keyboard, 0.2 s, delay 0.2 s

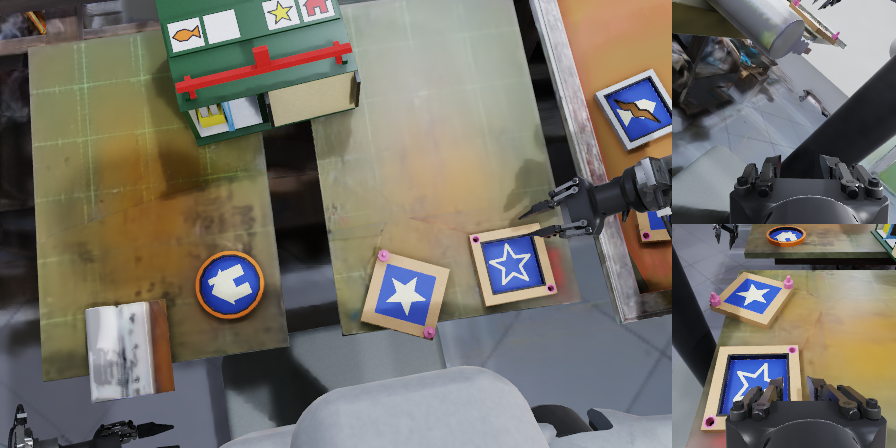R 307 1095 267, -70 71 -12, -18 0 98, 29. L -281 1237 -68, 92 34 20, 38 -63 -68, 46. Camera 1153, 0 97 24, 100 0 0

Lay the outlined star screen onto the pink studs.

R> f1 s1 L> a3 r12 w10 k3 q11 l6 x1
